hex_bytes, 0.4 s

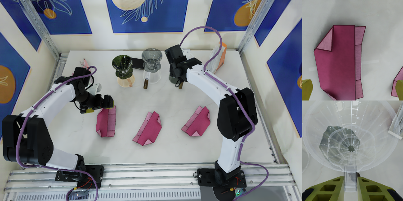R 147 686 587, 20 73 66, 98 -9 -20, 13. L -238 750 409, 30 95 13, 95 -31 5, 92. Camera 851, -1 86 52, 100 1 0

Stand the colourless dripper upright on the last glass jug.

7FB80580F806810808FFF7B57B98617D577C7D0006
